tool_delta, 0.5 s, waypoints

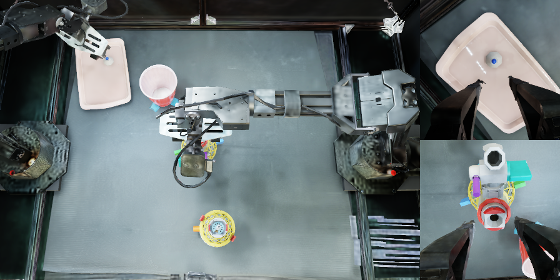R -22 774 228, 1 100 -1, -100 1 3, 47. L -311 847 495, 13 97 22, 87 0 -49, 29. Camera 934, 1 96 27, 100 -1 0

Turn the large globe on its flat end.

R498500511499500500499 L500500500500500500501
